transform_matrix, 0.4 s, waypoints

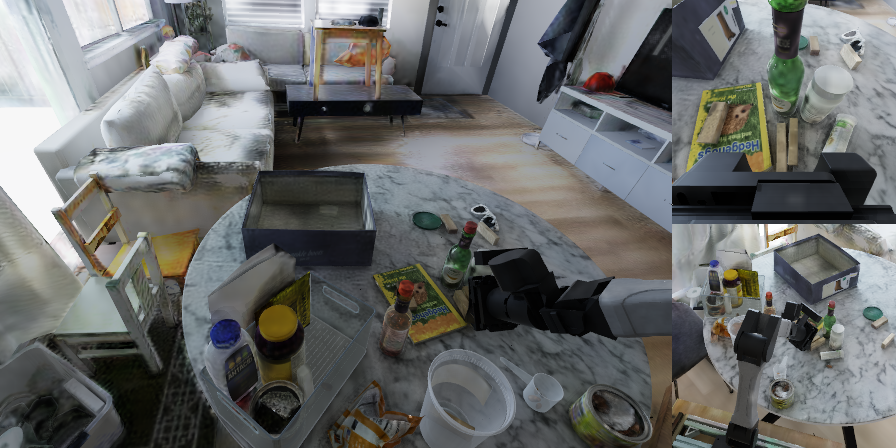R 474 -68 22, 59 -39 -71, -54 -84 0, 30. Camera 378 444 583, 57 -55 -62, -66 -75 5
matrix: 0.593 -0.544 0.594 0.474 -0.382 -0.839 -0.386 -0.068 0.709 0.002 -0.705 0.022; gripper: 0.030

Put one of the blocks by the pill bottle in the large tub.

matrix: 0.582 -0.527 0.620 0.482 -0.357 -0.850 -0.387 -0.070 0.731 0.004 -0.683 0.024; gripper: 0.031
